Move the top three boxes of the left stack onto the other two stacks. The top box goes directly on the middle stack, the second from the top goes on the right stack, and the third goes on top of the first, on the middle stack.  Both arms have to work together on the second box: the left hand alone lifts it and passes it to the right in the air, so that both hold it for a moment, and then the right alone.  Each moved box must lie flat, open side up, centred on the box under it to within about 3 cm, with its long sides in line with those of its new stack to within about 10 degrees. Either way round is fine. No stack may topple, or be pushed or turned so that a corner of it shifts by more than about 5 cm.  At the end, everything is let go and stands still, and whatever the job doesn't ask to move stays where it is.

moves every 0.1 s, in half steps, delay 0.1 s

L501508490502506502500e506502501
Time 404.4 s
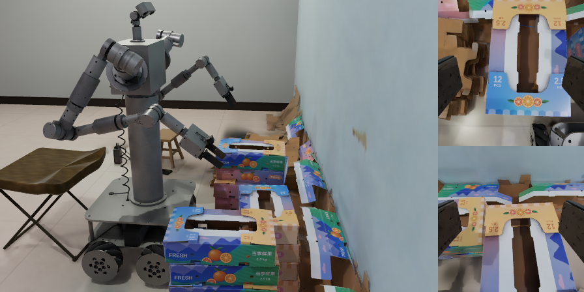C520 R501634584579561491488501401078e354612602 L520635808555584496490502401078e408627824

R497504494 L496536462507520511500e516504502
R497506494 L495566430514538519500e537506506
R498504496 L488588407521554526500e553508508
R498504496 L477604400529566531500e569508509
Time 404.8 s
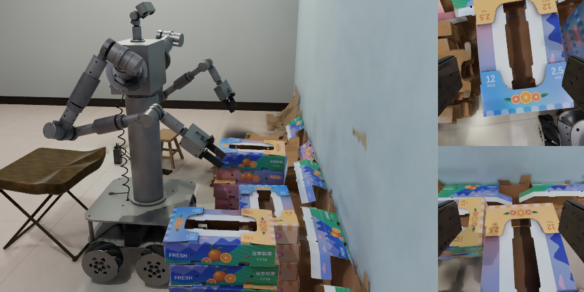C520 R501634584579561491488501401078e354612602 L520647796543590493464510407078e416628826

R498504496 L470610405536576534500e581506509
L460614424540582538500e589502509
L454612449544584540500e593498506
L456600483548580539500e591492504
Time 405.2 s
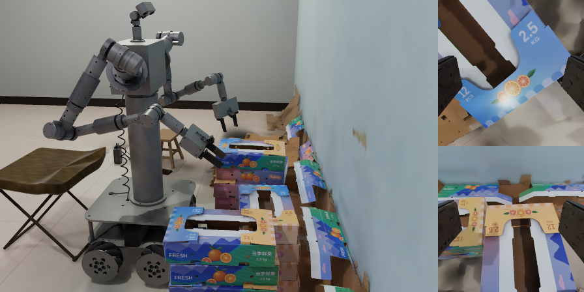C520 R501634584579561491488501401078e354612602 L513671780515599505415516450078e434628828

L465584512550574537500e591488502
L476568537548566537500e585486501
L485550552546554535500e574484498
L493532551539540528500e560486496
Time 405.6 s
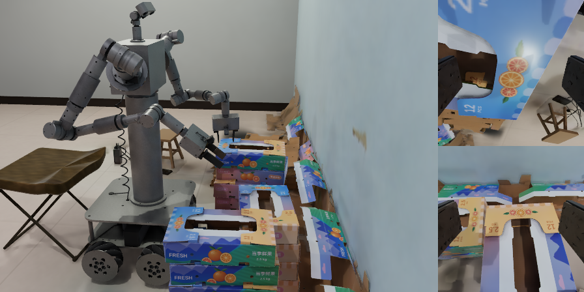C520 R501634584579561491488501401078e354612602 L508686786499593538400499501078e451625828

L498518542528530521500e542488498
L497508526516516514500e522494498
L493506507507506505500e506498497
L492504499
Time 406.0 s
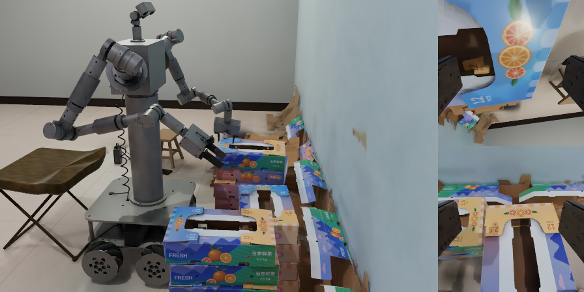C520 R501634584579561491488501401078e354612602 L509688793497586551402488514078e459623828

L492504499
L492504499
L492504497
L490504497
L494504499
L496502500
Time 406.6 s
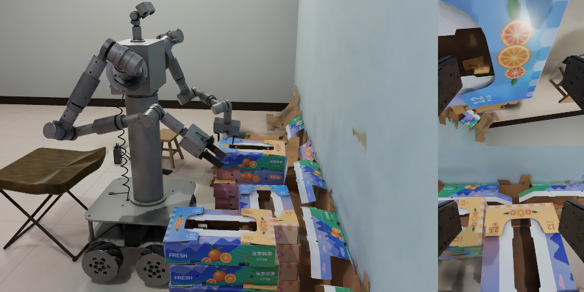C520 R501634584579561491488501401078e354612602 L508688793497586551402488514078e459623828

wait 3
L492508503
L487516505
L485518510
L487518511
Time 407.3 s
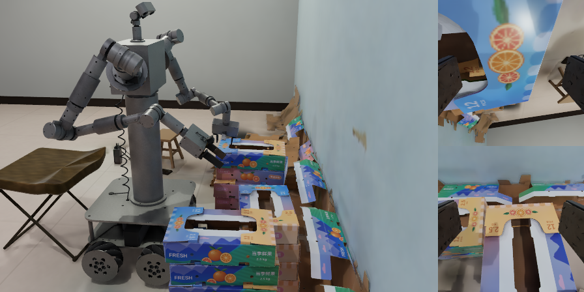C520 R501634584579561491488501401078e354612602 L506691794496586551402487514078e457624829

L489520513
L490520515
L489520513
L489520513
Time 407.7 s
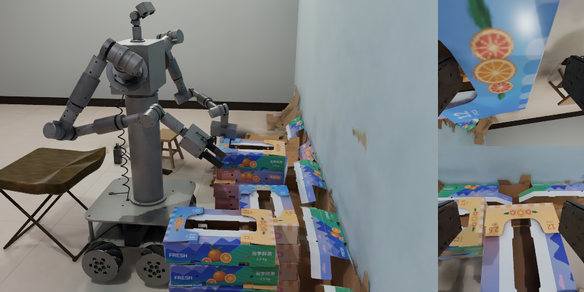C520 R501634584579561491488501401078e354612602 L504695796496586551402487515078e454624831

L496520515500498496500
L499520514499498492500
L503520512499500488500
L507518511497500486500
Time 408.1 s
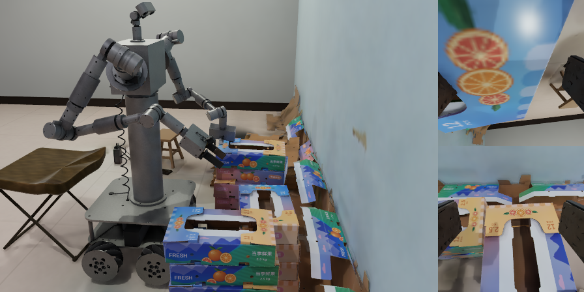C520 R501634584579561491488501401078e354612602 L503700799501586551401493514078e451624834

L505512510499500492500
L503510508499500494500
L505512506499500490500
L503508506499500494492
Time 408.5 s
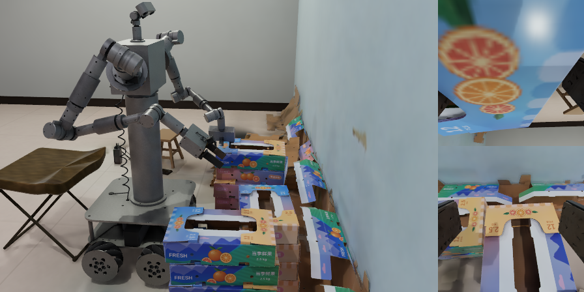C520 R501634584579561491488501401078e354612602 L505702800507587550401500514078e449623836

L500502502500502500492
L500494502500500500483
L500488502500500500483
L500484500500500500483
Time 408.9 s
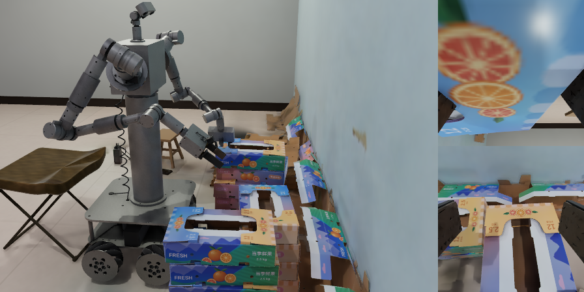C520 R501634584579561491488501401078e354612602 L504702800508587549401500515066e448623837

L500482500500500500492
L500480500500500500492
L502480500500498498492
L502478502
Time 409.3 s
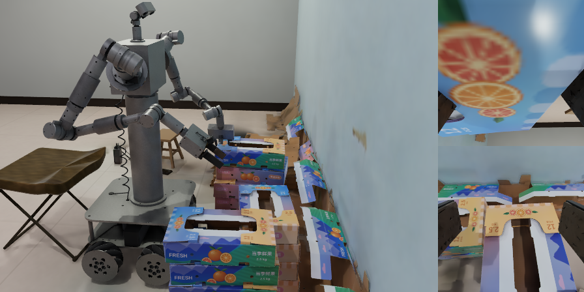C520 R501634584579561491488501401078e354612602 L504698800507587549401500515066e448623838

L500478502
L500488500
hold
hold
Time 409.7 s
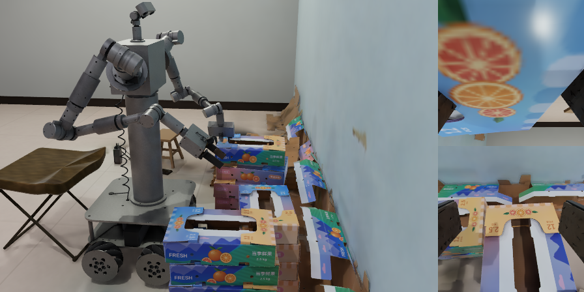C520 R501634584579561491488501401078e354612602 L504695800508587549401501514066e450622837

hold
L520500478498510500490e517500492
L568500418494538501490e561496467
L619490351492570499490e606488440
L645472310495586494490e632474418
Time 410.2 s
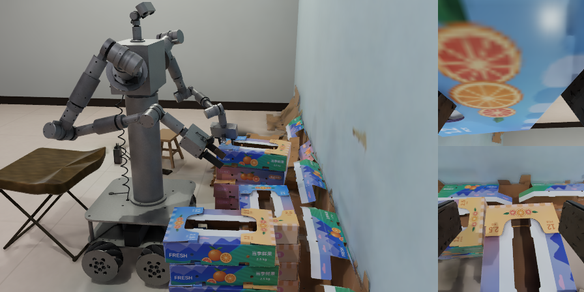C520 R501634584579561491488501401078e354612602 L517695785520588543409500542066e460620831

L648454301501586490490e633460409
L621450334505574489490e608456420
L577460393505546491490e567466449
L532480456502516496490e528484477
